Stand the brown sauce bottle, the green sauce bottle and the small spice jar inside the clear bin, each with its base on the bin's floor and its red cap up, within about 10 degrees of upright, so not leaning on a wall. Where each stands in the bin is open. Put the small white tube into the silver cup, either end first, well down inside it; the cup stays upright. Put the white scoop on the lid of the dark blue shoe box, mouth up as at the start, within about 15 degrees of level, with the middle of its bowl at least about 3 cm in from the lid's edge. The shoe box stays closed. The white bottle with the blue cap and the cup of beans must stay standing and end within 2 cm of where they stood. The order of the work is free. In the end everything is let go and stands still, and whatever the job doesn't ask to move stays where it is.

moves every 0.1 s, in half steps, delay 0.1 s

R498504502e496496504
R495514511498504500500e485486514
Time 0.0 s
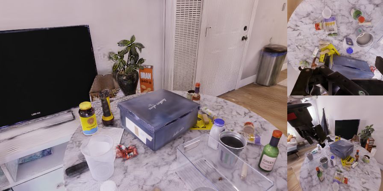C527 R622547388480597516442502418088e690473272

R490532523496508500500e467468529
R484556538492516499500e445450552
R481582552490522499500e419434576
R482606566486528497500e395424601
R489630573483534496500e377422623
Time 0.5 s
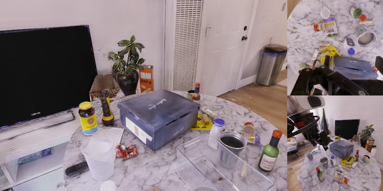C527 R619558393480597513435497424088e681466282

R499650576483538492500e365430644
R511668573483542490500e359444663
R523680568483544488500e359462677
R534688561485544487500e364482686
R545690550486544485500e374504689
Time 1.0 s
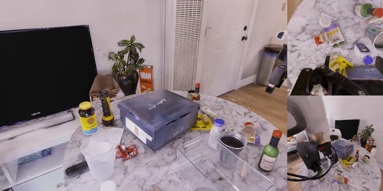C527 R622586401486599507420493440088e664459303

R552686539486542485500e386522686
R557676527488540485500e401538677
R556658519490536485500e417548659
R551636511493532487500e435552635
R543606510495526488500e450548607
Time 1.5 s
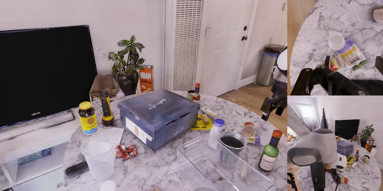C527 R633617402497600501408497460088e647462330

R531572513497518492500e467536574
R516538517502512496500e482522544
R504514518502508500500
R496502519504506502500
R496496517504506502500
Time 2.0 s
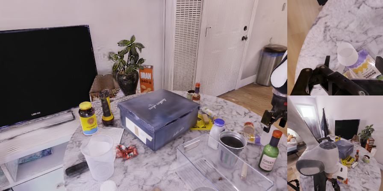C527 R637627402501600498406500465088e642466341

R495496515504506502500
R497496514502506502500
R497498510
R499498508
hold
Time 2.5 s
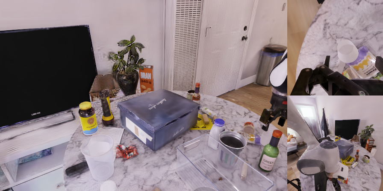C527 R636626404500600500405500468088e642467341

hold
hold
hold
R500518502500500500492
R500532504500500500492
R501546506500498500495
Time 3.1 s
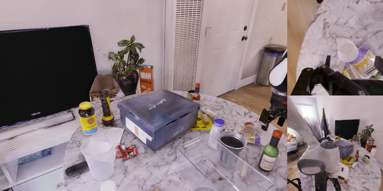C527 R636627404500600500405500470080e642468343

R503554508
R505556508
R507556507502494500500
R507546507502494500500
R507538507502494500500
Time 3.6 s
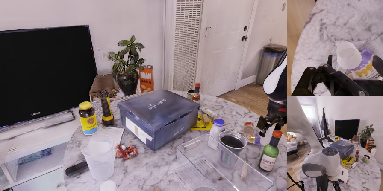C527 R636636403500600499405500470080e640472350

R505526508502494500500
R505516508502494500500
R505508508502494500500
R505502506502494500500
R505500506502494500500
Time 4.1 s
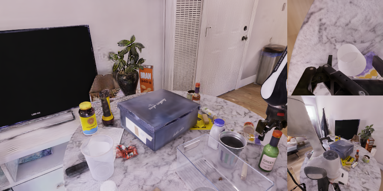C527 R636640404500600499405500470080e640475354

R505498506502494500500
R504498504502494500460
R504498504500496500460
R504500502500496500460
R502500502500498500460
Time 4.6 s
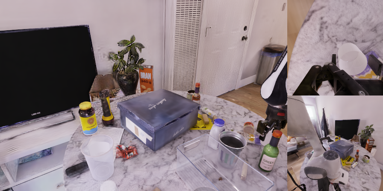C527 R636640404500600500405500468057e640475354

R502500500500500500460
R500500500500500498460
R500500498500500498460
R500500498500500498460
R498462500
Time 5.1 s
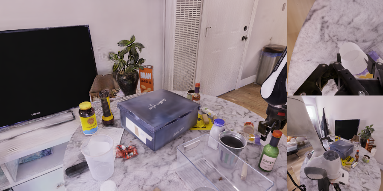C527 R636640405500600500405500468050e640474353

R496422500
R488386501500494500490
R476358498498486502490
R465346491498482502490
R460346486496480502490
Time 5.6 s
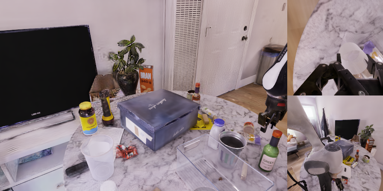C527 R634625410501600501408501461050e641469343

R450356485496480502490
R443368488496480500490
R459408488498488500490
R479442488498494498490
R497474486
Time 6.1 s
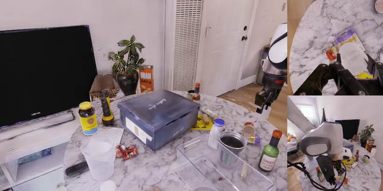C527 R625605411498600502413499450050e647461328

R507488485495502494490
R507492485495502494490
R507492487498502496490
R505490489
R503490494
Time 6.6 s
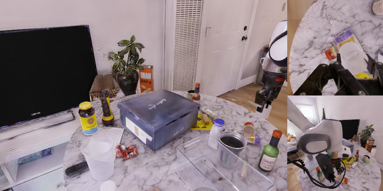C527 R625605410500600500413500450050e648460326

R501492494
R499494494
R499498494
R499502494
R502504496
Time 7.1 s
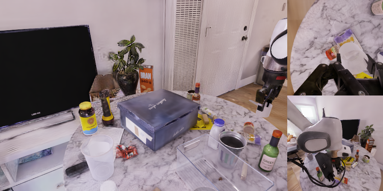C527 R625603409500600500413500450050e649460325

R502504498
hold
hold
hold
hold
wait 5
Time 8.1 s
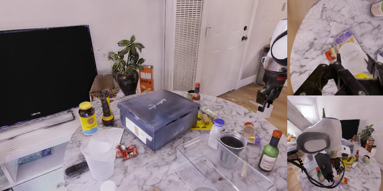C527 R626603409500600500413500450050e649460325

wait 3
R496500504e496502504
R484496520e489504513
R464490544500498498490e478510526
R439484570500496496490e462516544
R411482595499494494490e446526562
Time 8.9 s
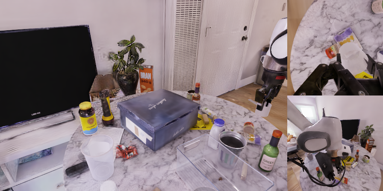C527 R621600414499600503414501449050e647461327

R384486610497494492490e427538579
R359492616495494492490e413548593
R337500619495494492490e403560600
R316506613493494493490e396572603
R303512600493494495490e393582601
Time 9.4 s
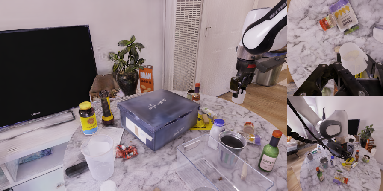C527 R596594432501600506418505443050e636467337

R294516587492494497490e393590595
R292520569490494499490e396596589
R296522552490494501490e401598580
R309524537488496501490e408598569
R327526523488496503490e418596560
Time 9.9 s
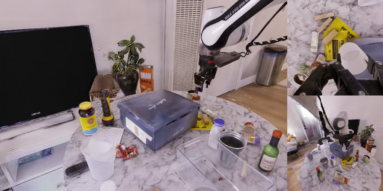C527 R563594441501600506421505438050e623477346

R351526513488498503490e431588551
R380526508488500503490e444576542
R416524504488502501490e459562534
R448520503490502501490e472546527
R468518501490504501490
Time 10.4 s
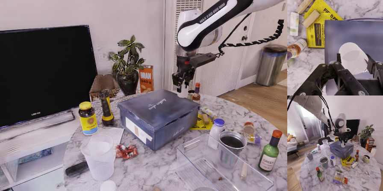C527 R544595443500600505423503436050e614486351

R480516498490504501490
R483514494490504501490
R485516493490504501490
R485516491490504501490
R485514495492502501490
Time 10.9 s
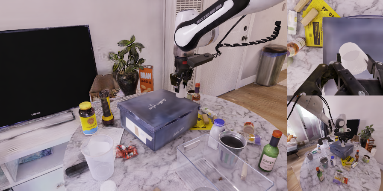C527 R543596443500600503423502437050e613488353

R488510499
R494506501
hold
hold
R502496500
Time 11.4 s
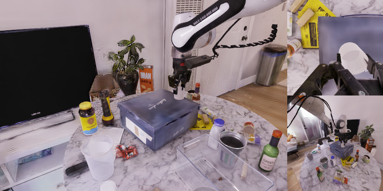C527 R542598443500600500422500437050e612490354

R502496498
R502496496
R502498496
R502498496
R504498498
R504498498
R504498498
R504498498
R504498498
R504498498
R504498498
R504498498
R504498498
R504498498
R504520498
R504542498
R502554500
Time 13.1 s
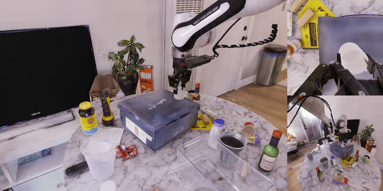C527 R542598442500600499422500437050e612490354

R496560504
R491556511
R487550513
R485540516504500504490
R485530516504500504490
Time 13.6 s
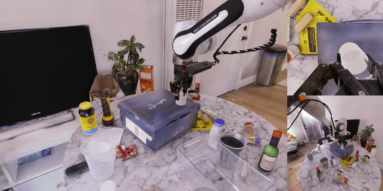C527 R544606441501600499422500437050e611492355

R483522516504500504490
R483518516504500504490
R483516516505500506522
R483516516505500506522
R485516514504500504522
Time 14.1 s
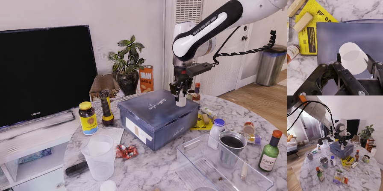C527 R543606441501600499422500437058e611492355

R487516509502500504515
R491476509502500502506
R495436509
R504400516509510507500
R516376519517522514500
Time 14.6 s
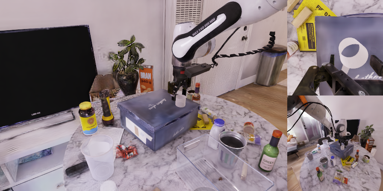C527 R541604444498600502422500437073e611492355

R523398510513522511500
R528434495509516505500
R525468484502508502500
R518490482
R517496484
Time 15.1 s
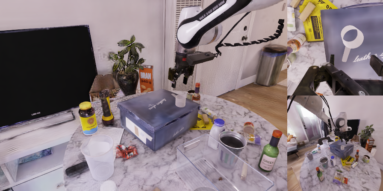C527 R542592447493599509417499444073e615485352

R515494486
R511488489
R507486493
R504488496
R502494498
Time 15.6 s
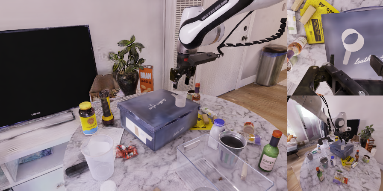C527 R544591446493599509417499445073e615484350

hold
R500504500
R498506502
R498504502
R496502504
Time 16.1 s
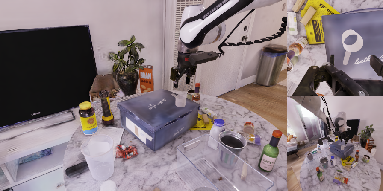C527 R544591445494599509417500445073e616483350

R496502504
R496502504
R496502504
R496502504
R496502504
R496502504
R496502504
R496502504
R496502504
R496502502
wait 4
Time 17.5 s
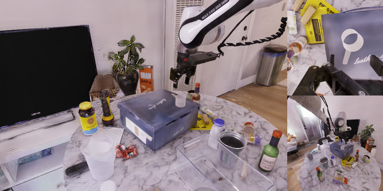C527 R544591445494599509417500445073e616484351

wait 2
R536504543504506502500e510504515
R618512637513518509500e535516545
R707518723523528514500e562528574
R686518693521522512500e557526567
R673518660519518510500e554524559
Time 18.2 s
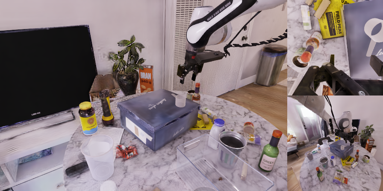C527 R570593471491598519410500457073e620486356

R584512582513506507500e529516533
R517504534507500505500
R485498508504496504500
R478496502502494504500
R486498501
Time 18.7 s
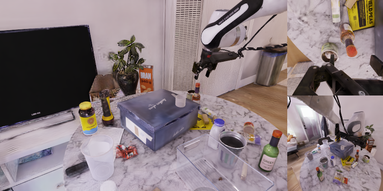C527 R577594478490597522409500459073e625488361

R492500503
R498500504
hold
hold
hold
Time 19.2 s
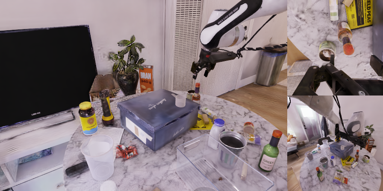C527 R576594478489597523409500458073e625488361

hold
hold
hold
hold
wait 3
R498518502500502500490
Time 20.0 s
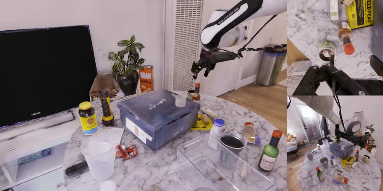C527 R576594479489597523409499458073e625488362

R494536505500502500490
R493554507500502500493
R491564509
R491560513
R491554515
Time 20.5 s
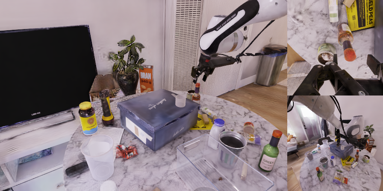C527 R575602479489597522409499458063e624491364

R493540515
R493530515
R493518513
R495510511
R495504509
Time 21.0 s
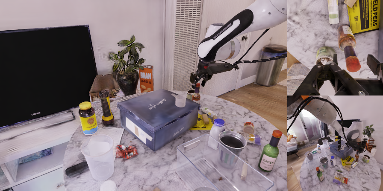C527 R575608480489597523409500458063e622495366

R497502506
R497500506
R497500506
R497500506502500500460
R496500504502500500460
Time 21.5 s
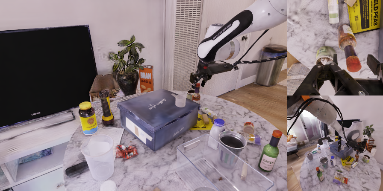C527 R575608480489597523409500458059e622496366

R496502504500500500460
R498502502500500500460
R498500502500500500461
R500500500500500500470
R500500500500500498474
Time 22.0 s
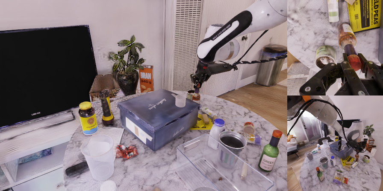C527 R574609481489597523409500458026e622496366

R500500500500500498474
R500456498500500498474
R500412496
R499370488500494498490
R502338478498490498490
R504322461498484496490
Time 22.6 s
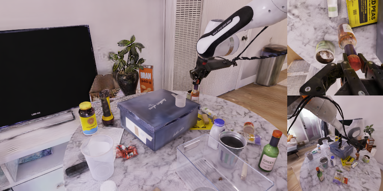C527 R572595482487596524410499456026e624492364

R510366461498486496490
R509372453498486496490
R508380441497484494490
R507372429497482494490
R504362413497480494490
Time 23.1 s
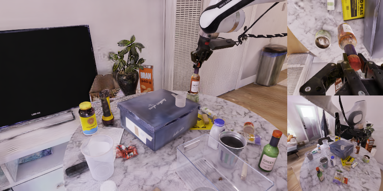C527 R570574479484596523414498450026e627483357

R502356399497478494490
R500364381499478494490
R499374371499480494490
R508414393499486492490
R518452420499490492490
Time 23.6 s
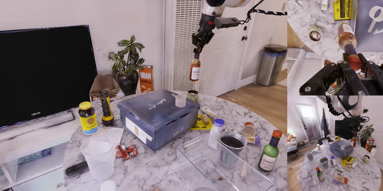C527 R565551465481596521420498440026e631473348

R527482449499494492490
R529498467499498492490
R528500475499498494490
R524494478
R520488482
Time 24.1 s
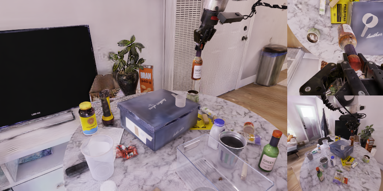C527 R566550461483597520421499438026e633470343

R517486486
R511490489
R505496493
hold
R496504502
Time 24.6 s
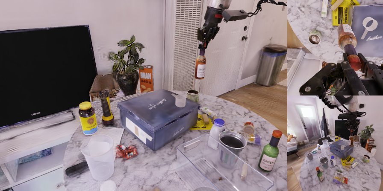C527 R569548458484597520421500438026e635468340

R494504505
R495502507
R495502507
R497502506
R497502506
R497502506
R497502506
R497502506
R497500506
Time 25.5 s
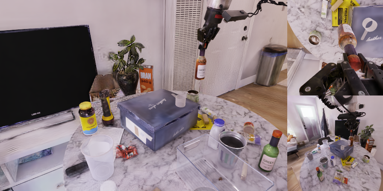C527 R569549458484597520422500438026e635468340

R497500506
R497498506
R497498506
R496498504
hold
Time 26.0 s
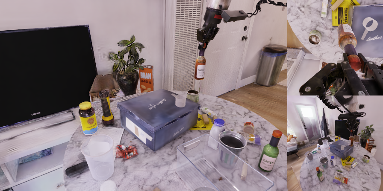C527 R568548459484597520422500438026e634468340

hold
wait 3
R493502487e501498494
R467508453498498500490e502490480
R432518402496494502490e504480459
R400528339494490505490e511468433
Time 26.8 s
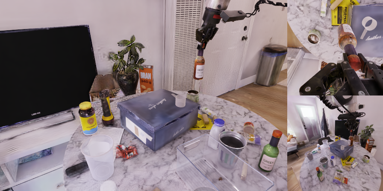C527 R564549456483597519423499437026e634468339

R382538277496486504490e525454403
R421526315498490504490e530458413
R436528283500488502490e544454397
R456536257502486502490e559452384
R468548220504484500490e572452370
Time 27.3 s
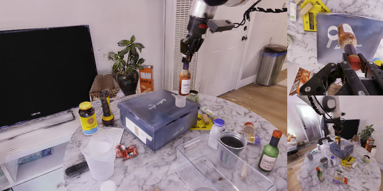C527 R541556422480597513430495429026e634464328

R490538278506488499490e564462395
R512542278506488499490e574468392
R536544293510488499490e578474396
R549550300510488499490e580478398
R555548324512490499490e577484408
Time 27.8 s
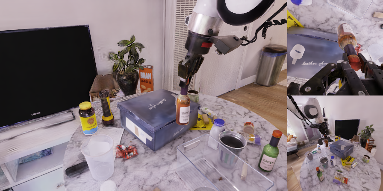C527 R535566379480597511439496421026e641459314

R556532374510494501490e567488425
R550516433510500501490e553492447
R542502476508502503490
R532498495506504503490
R524498500506504503490
